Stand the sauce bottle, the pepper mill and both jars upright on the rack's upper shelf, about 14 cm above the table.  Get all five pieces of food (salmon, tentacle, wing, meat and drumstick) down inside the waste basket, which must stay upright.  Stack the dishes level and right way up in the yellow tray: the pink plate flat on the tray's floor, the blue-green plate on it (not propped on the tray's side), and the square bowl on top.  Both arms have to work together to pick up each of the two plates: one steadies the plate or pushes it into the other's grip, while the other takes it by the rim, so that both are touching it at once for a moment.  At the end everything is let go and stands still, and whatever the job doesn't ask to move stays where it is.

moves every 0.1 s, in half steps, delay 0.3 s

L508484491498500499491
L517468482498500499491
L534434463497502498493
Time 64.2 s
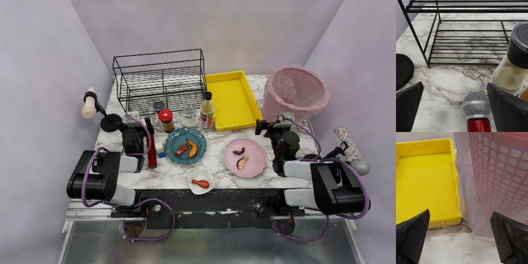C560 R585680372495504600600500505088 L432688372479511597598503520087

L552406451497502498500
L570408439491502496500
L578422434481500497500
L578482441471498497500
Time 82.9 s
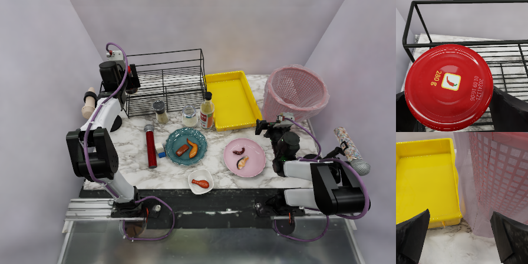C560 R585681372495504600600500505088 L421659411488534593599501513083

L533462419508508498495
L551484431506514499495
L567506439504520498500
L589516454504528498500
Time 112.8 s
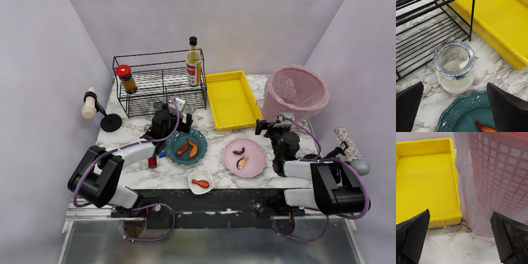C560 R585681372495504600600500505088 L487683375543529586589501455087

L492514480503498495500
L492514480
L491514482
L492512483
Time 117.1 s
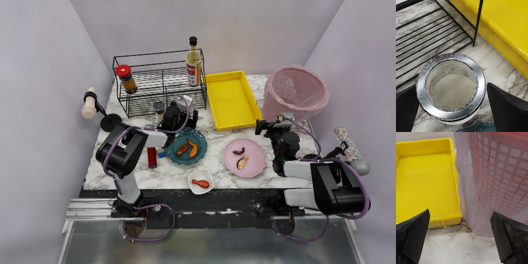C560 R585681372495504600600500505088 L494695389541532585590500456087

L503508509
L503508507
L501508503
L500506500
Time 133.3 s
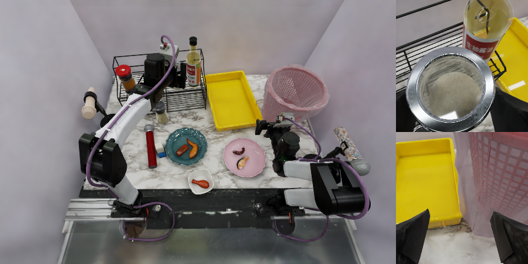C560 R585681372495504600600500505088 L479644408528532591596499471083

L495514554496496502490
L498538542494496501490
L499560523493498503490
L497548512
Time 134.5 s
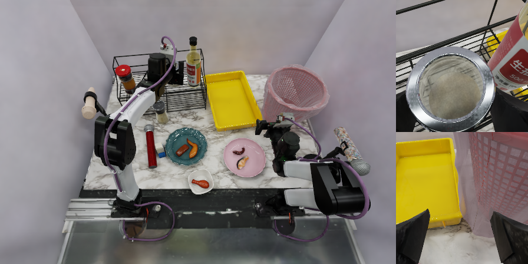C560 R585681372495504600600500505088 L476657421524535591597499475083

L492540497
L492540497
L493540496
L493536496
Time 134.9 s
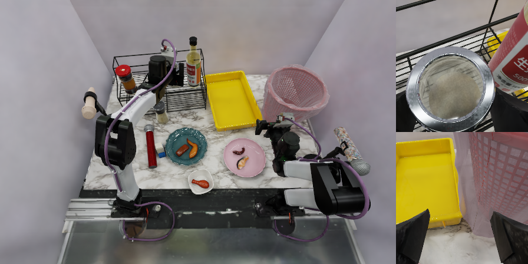C560 R585681372495504600600500505088 L476660421524533591597499475083

L492530494
L492524494
L492522494
L492522494
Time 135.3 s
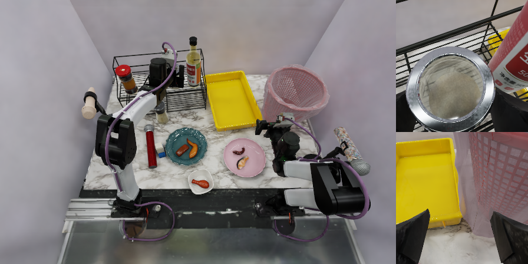C560 R585681372495504600600500505088 L476662421524533591597499475083

L492524494
L492522494
L493512496
L494506498
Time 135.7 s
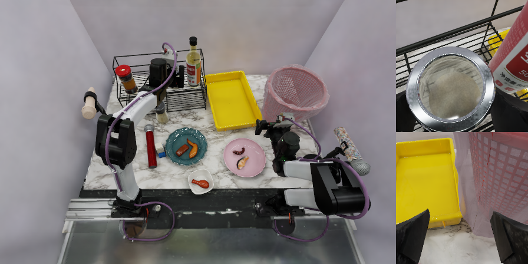C560 R585681372495504600600500505088 L476663421524533591597500475083

L494506498
L495506497
L497506498
L497506498
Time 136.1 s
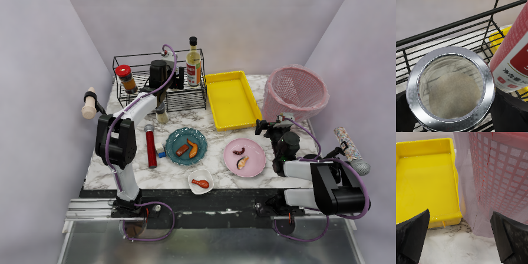C560 R585681372495504600600500505088 L476664421524533591597500475083

L497506498
L497506498
L497506498
L497506498
L497506498
L497506498
L498506496
L497506498
L497506498
L497506498
L498504496
L498506496
L498504496
L498504496497500501514
L497504498497500501505
L497504498497500501505
L501500498
L507500497
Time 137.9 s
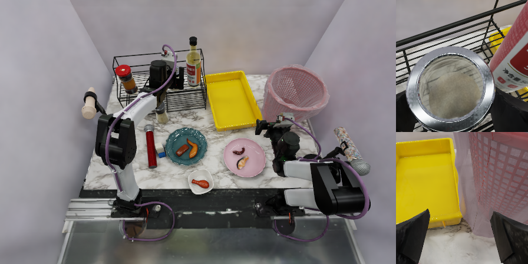C560 R585681372495504600600500505088 L475664421523534591597500475086

L507498497
L506478487
L503458478
L495450451
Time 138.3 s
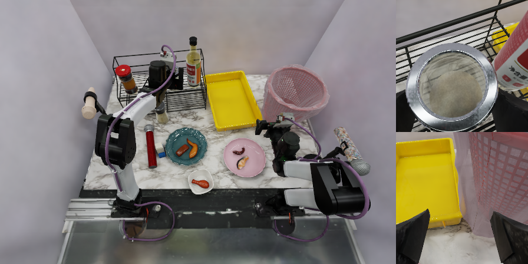C560 R585681372495504600600500505088 L474665421523535591597500476087

L489442427507502497500
L485448411507502497500
L484462410507500497482
L483478414507498497482
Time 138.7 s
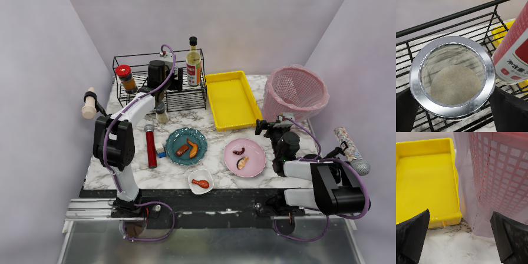C560 R585681372495504600600500505088 L473663415522537590597500476087

L483496414504496498486
L490498440504496498500
L488496446509492497500
L488500446511490495500
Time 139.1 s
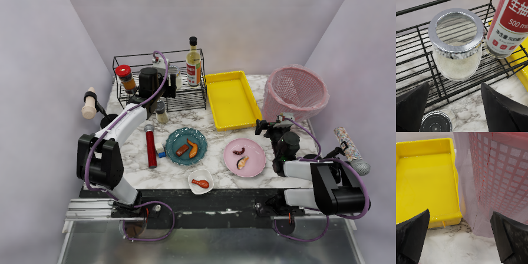C560 R585681372495504600600500505088 L468660399521537591597500477069

L485516430511486495500
L495504446511490495500
L496504456514488493500
L494510462516486491500
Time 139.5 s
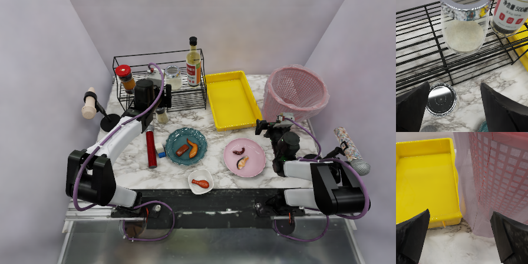C560 R585681372495504600600500505088 L463664388515538591598502482069

L487534451514482493500
L494526462513486492500
L497524476516484491500
L497522491517484490500
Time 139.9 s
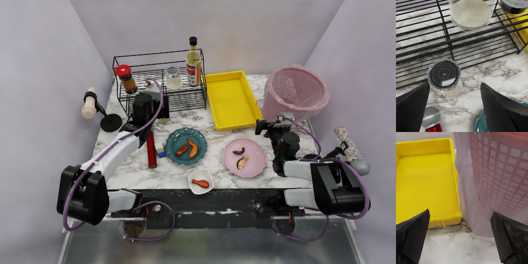C560 R585681372495504600600500505088 L460670378509536593599504489069

L498534492516484491500
L498534492514484490500
L503512502516488491500
L507508507514490490500
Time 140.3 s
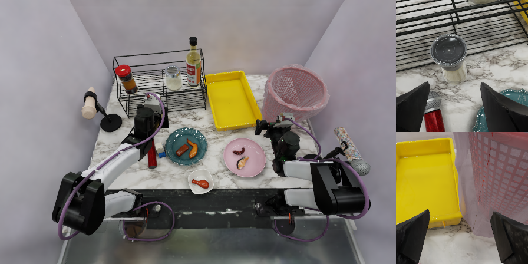C560 R585681372495504600600500505088 L458678373502534594600505496069

L508510510513492492500
L510516507510494492500
L509518504507496493500
L511514505507496493500
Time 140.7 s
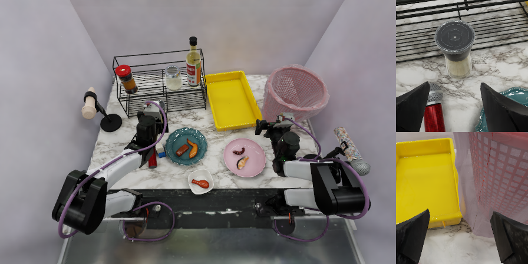C560 R585681372495504600600500505088 L456681371497530595600504502069

L511510505508496491500
L513514506506496492500
L512516503506498492500
L513510506506498492500
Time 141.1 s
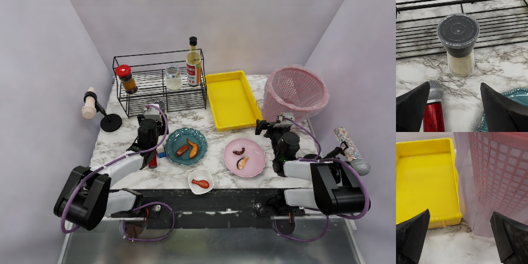C560 R585681372495504600600500505088 L455684371495529596600504504069

L514504504506500492500
L514500507504500493500
L516498506504500493500
L516500506504502493500
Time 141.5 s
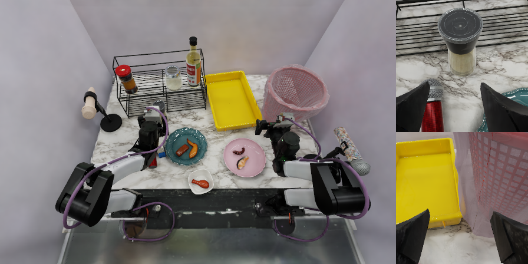C560 R585681372495504600600500505088 L455686371493529596600504506069

L516500506504502493500
L514502504502502494500
L511502502
L506502502
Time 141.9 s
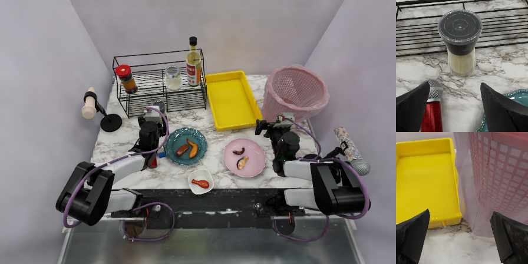C560 R585681372495504600600500505088 L456686371493527596600502506069

hold
hold
hold
hold
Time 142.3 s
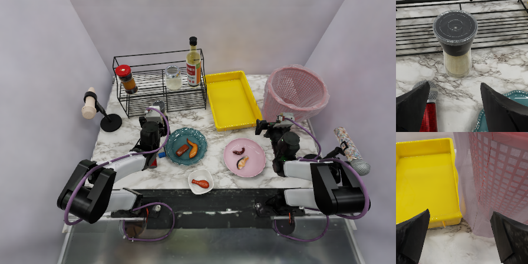C560 R585681372495504600600500505088 L457686371494527596600500506069

hold
L500508514497500501500
L499518526494500501500
L499528552490500501500
L498524571493500500500
L499508567
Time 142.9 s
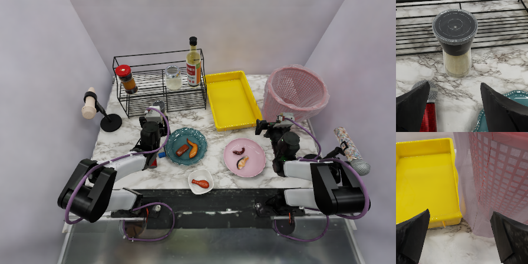C560 R585681372495504600600500505088 L457689372494529595600501506069

L502500562502502497500
L503494553503504495500
L503488557505504496500
L502486552505504496500
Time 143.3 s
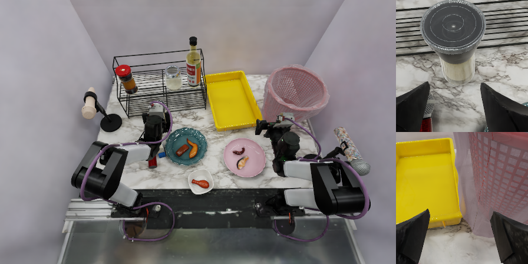C560 R585681372495504600600500505088 L456695380492535593600503507069

L501488542
L501488534
L499488533
L500488532
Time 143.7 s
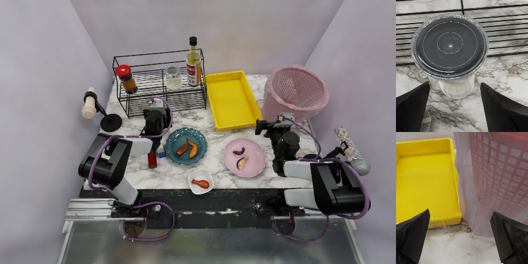C560 R585681372495504600600500505088 L457695386493535593600501507069

L500488532
L499488531
L498486528
L497486522
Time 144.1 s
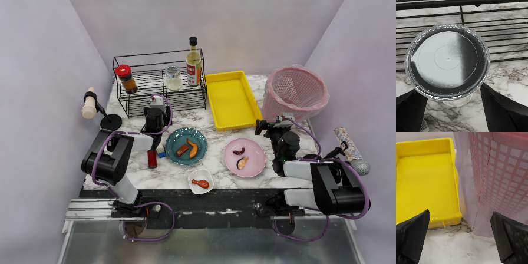C560 R585681372495504600600500505088 L457696389494535593600501506069

L499486516
L500486514
L498486513
L498486513
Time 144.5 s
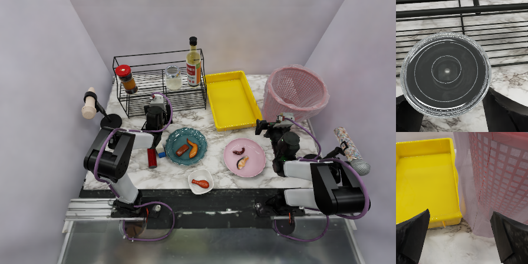C560 R585681372495504600600500505088 L457696391494535593600500506069

L499488512
L500492507
hold
hold
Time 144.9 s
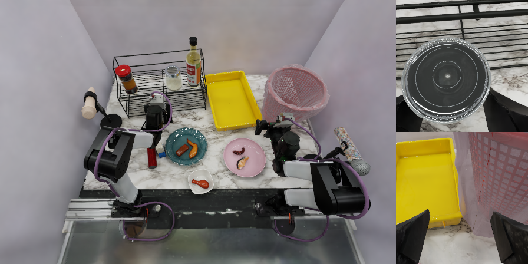C560 R585681372495504600600500505088 L456695392494534594600499506069

hold
hold
L498500499499500502460
L498500499500498500460
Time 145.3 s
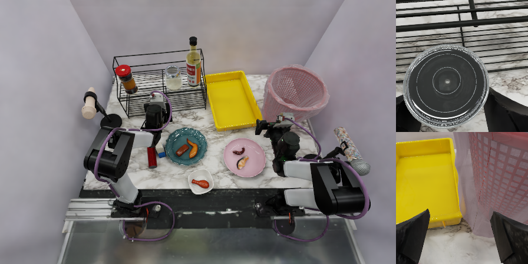C560 R585681372495504600600500505088 L457694393495533594600500505069

L498500499500498500460
L498500499500498500460
L498500499500498500460
L498500499500498500460
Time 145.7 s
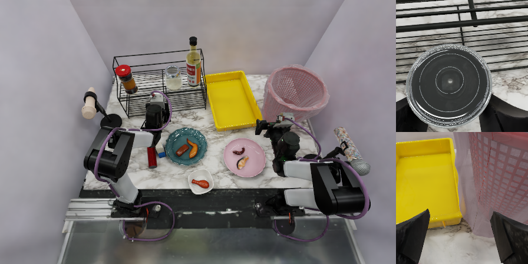C560 R585681372495504600600500505088 L457694393495533594600500505054

L501480498503498499490
L501460498507498497490
L502418489509498497490
L499378483511498498490
L500336478512498496490
L502350489517498497490
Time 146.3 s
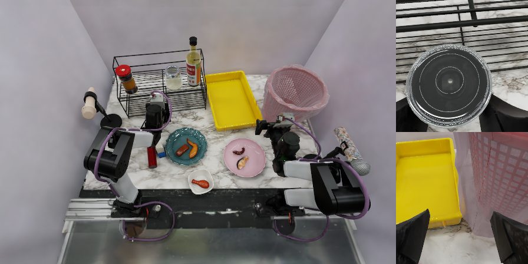C560 R585681372495504600600500505088 L457694392495534594600501505054

L505348489514498497490
L504364483
L503364478494498501490
L501340481
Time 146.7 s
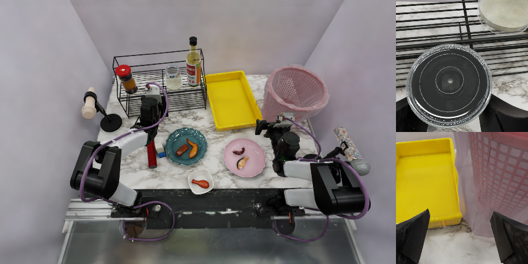C560 R585681372495504600600500505088 L456674391495528596600499505054

L501328481501498498490
L500352478
L498386474496498499490
L498434474494498501490
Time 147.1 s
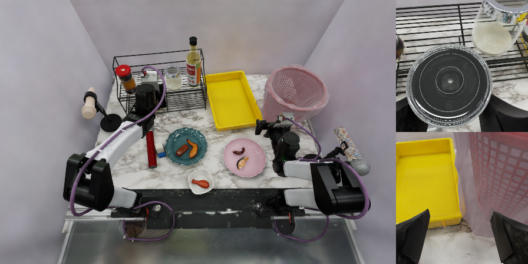C560 R585681372495504600600500505088 L457654391495531595600500505054

L498464477
L499482483
L502482487
L503472492507500497490
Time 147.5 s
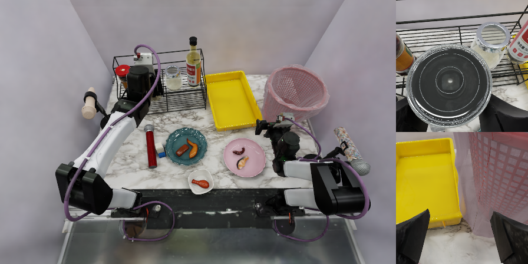C560 R585681372495504600600500505088 L456642389495533594600501505054

L503468495509500497490
L501466496509500497490
L499468497509498497490
L500474500509500497490
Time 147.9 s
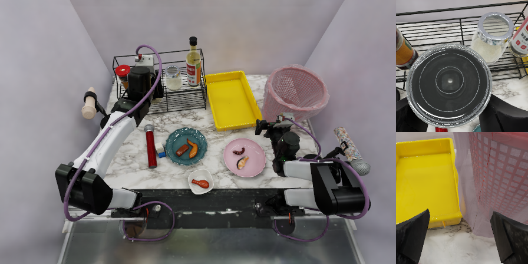C560 R585681372495504600600500505088 L456644388494536593600502505054

L501486503
L502498504
L501502506
L501504506
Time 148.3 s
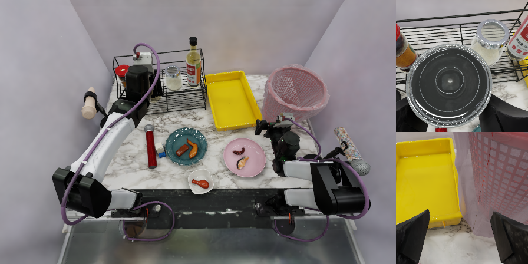C560 R585681372495504600600500505088 L456639387494533594600501506054

L501506503
L501508503
L501510503
L500512500
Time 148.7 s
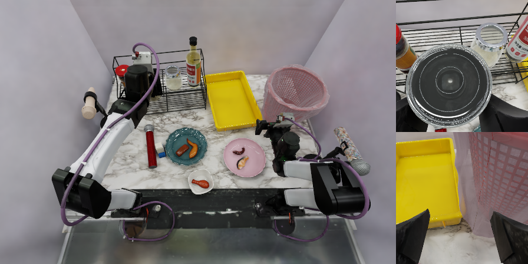C560 R585681372495504600600500505088 L456638387495531595600500506054

L500514500
L500514500
L500514500
L500512500
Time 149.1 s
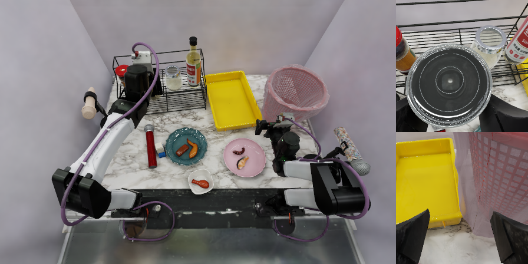C560 R585681372495504600600500505088 L456638387495530595600500506054

L500508500
L500506500
L500504500
L500504500
L493504517
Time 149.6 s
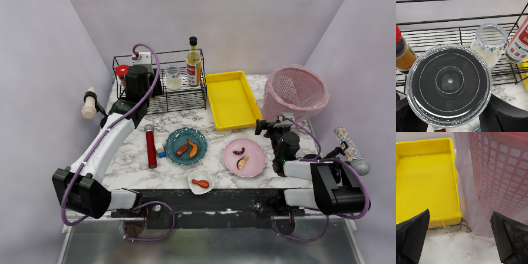C560 R585681372495504600600500505088 L456639387495531595600500506054

L487504534497500501490
L478504562496502502490
L469494583
L473478580
L478470579503506502490
L481468581505510503490
L486468578505510503490
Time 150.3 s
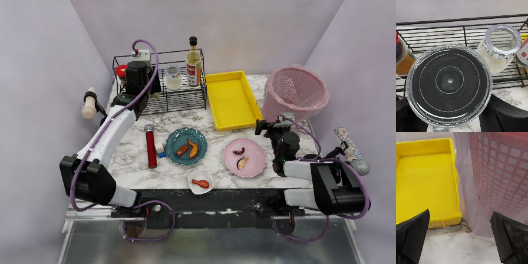C560 R585681372495504600600500505088 L452644397493536593600500508054

L488488576502508504490
L494502573501508506490
L502522554502508504490
L503536538502506504490
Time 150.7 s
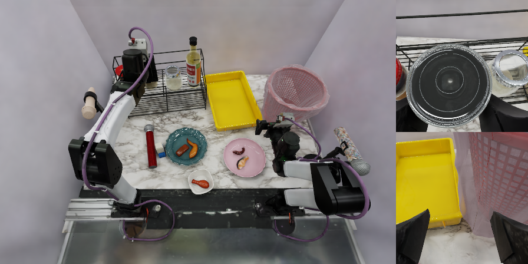C560 R585681372495504600600500505088 L448642410494535594600499507054

L501522517505506503490
L501522510507504504490
L499524509507504504490
L497530508505504503490
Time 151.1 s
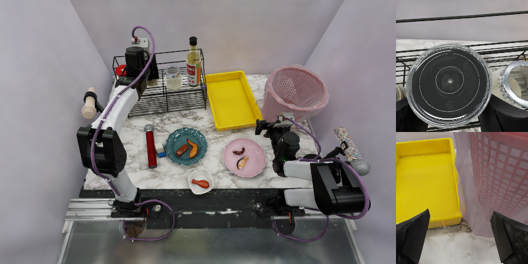C560 R585681372495504600600500505088 L449649416495537593600499506054

L498520506505504503490
L500512507505504503490
L499508509507502504490
L499508509505502503490
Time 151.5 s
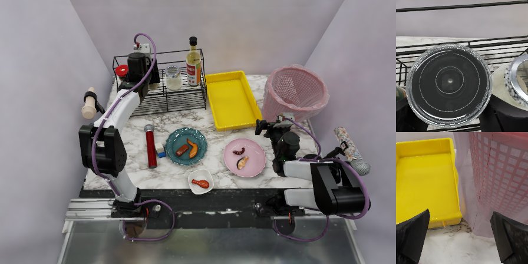C560 R585681372495504600600500505088 L449655416496537593600499505054

L498514506504502505490
L498514506
L498518506
L498514506
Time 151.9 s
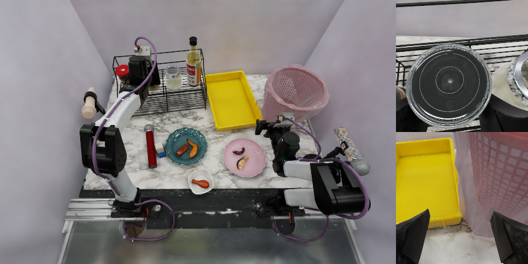C560 R585681372495504600600500505088 L449656416496535593600499505054

L498508506
L499506504
L498506503
L498506503
